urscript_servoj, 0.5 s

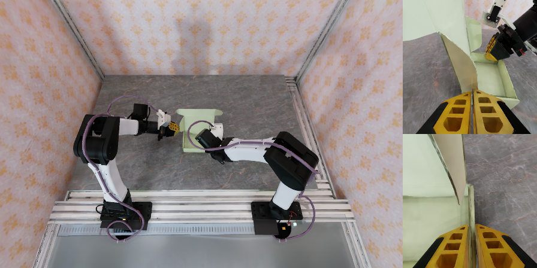R joints 51 102 52 -11 30 44, 304 -61 35, 64 0 -77, -1 -100 -1, 6. L joints -3 112 53 2 71 54, 347 110 81, 8 -96 -28, -99 -9 4, 0. Camera -111 2 851, 49 0 -87, 0 -100 0
servoj([0.8955, 1.7791, 0.8994, -0.1956, 0.5246, 0.7607]) # right
rq_move(240) # right
servoj([-0.0466, 1.9469, 0.9198, 0.0287, 1.2364, 0.9386]) # left
rq_move(255) # left

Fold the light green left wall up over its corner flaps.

servoj([0.8955, 1.7791, 0.8999, -0.1970, 0.5246, 0.7607]) # right
rq_move(255) # right
servoj([-0.0838, 1.9183, 0.9044, 0.1294, 1.2186, 0.8634]) # left
